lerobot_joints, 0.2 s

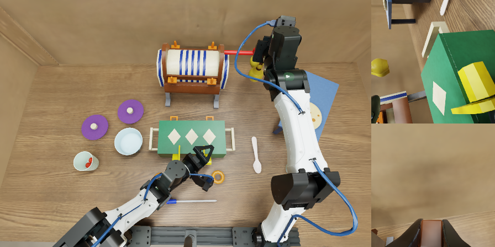R joints 2 121 123 -29 12 6, 619 -257 327, 88 -17 -45, -19 -98 0, 16. L joints -43 91 29 41 6 94, 289 -55 123, 59 -71 -38, -24 30 -92, 93. Camera 148 -5 869, 33 3 -94, 0 -100 -3
{"right_j1.pos": 2.2, "right_j2.pos": 121.4, "right_j3.pos": 122.9, "right_j4.pos": -28.9, "right_j5.pos": 12.1, "right_j6.pos": 6.1, "right_grip.pos": 17, "left_j1.pos": -43.2, "left_j2.pos": 91.5, "left_j3.pos": 29.2, "left_j4.pos": 40.9, "left_j5.pos": 5.9, "left_j6.pos": 93.5, "left_grip.pos": 100}

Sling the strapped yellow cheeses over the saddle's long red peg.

{"right_j1.pos": 6.1, "right_j2.pos": 122.9, "right_j3.pos": 125.7, "right_j4.pos": -30.6, "right_j5.pos": 15.3, "right_j6.pos": 7.9, "right_grip.pos": 0, "left_j1.pos": -43.5, "left_j2.pos": 86.1, "left_j3.pos": 31.1, "left_j4.pos": 35.7, "left_j5.pos": 5.7, "left_j6.pos": 93.3, "left_grip.pos": 100}
